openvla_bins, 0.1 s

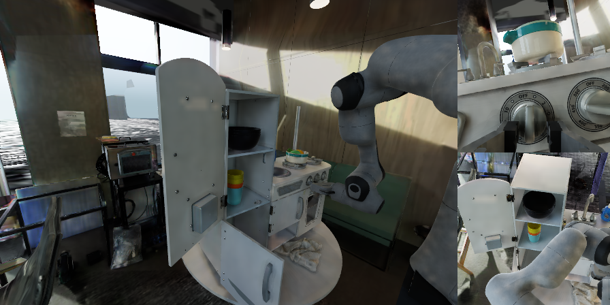R 454 164 920, -56 -20 81, 81 8 58, 26. Camera 755, 2 -97 -23

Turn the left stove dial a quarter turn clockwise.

128 128 129 127 129 128 88
